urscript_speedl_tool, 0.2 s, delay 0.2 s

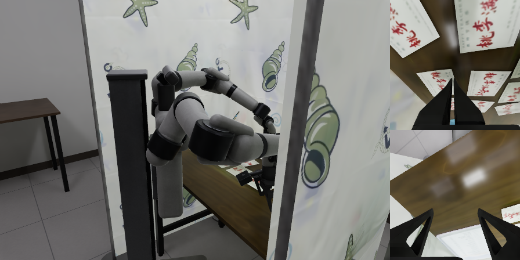R 242 537 782, -1 100 -2, -14 2 99, 89. L 351 579 1222, 0 100 9, -93 3 -36, 3. Base. Camera 616, 0 34 94, 100 0 0

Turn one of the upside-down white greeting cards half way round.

speedl(in_tool([0.000, 0.000, 0.000, 0.00, 0.00, 0.00]), a=5) # right
rq_move(3) # right
speedl(in_tool([0.003, 0.002, 0.017, -0.01, 0.00, 0.00]), a=5) # left
rq_move(250) # left
set_base([0.000, 0.000, 0.00])
